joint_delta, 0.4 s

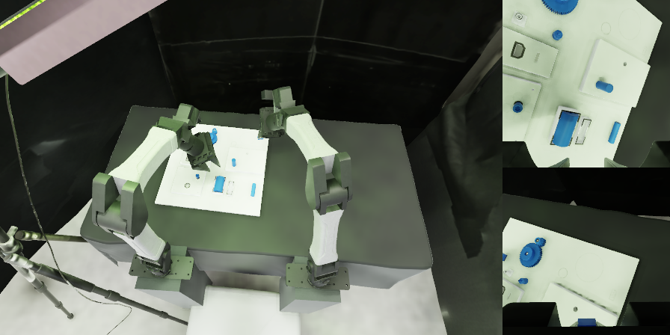R joints 18 115 99 -36 -16 9, 453 -49 121, 47 45 -76, 33 -89 -32, 17. L joints -12 92 76 -54 16 -35, 303 109 135, 27 -34 -90, 27 -87 41, 39. Camera -170 -43 932, 52 3 -86, 6 -100 1

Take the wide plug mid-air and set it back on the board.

R539665695380654424483 L481422425587321605499
